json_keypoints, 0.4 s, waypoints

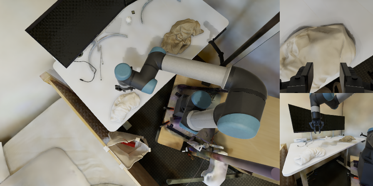R 444 75 213, -1 0 -100, -90 -43 1, 31. Camera 296 306 1138, 7 -24 -97, -95 -30 0
{"arm": {"points": [445.0, 74.9, 333.1, 466.9, 86.0, 212.9, 421.3, 64.3, 213.2]}}

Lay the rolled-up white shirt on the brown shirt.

{"arm": {"points": [449.6, 135.9, 334.2, 471.5, 147.2, 214.1, 426.7, 124.0, 214.3]}}
